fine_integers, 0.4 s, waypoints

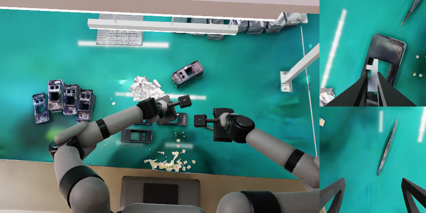R 340 -189 122, 0 8 -100, 100 2 0, 75. L 409 -18 45, 11 -39 -91, -95 -31 2, 13. Camera 76 19 1169, 31 1 -95, 7 -100 1
33978,-18907,12240,-21565,-21983,-888,7488,40885,-1777,4520,23063,-16567,4719,1282

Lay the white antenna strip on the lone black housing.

33995,-18881,12251,-21563,-21981,-889,7572,39983,-3881,5033,21606,-18113,4882,867
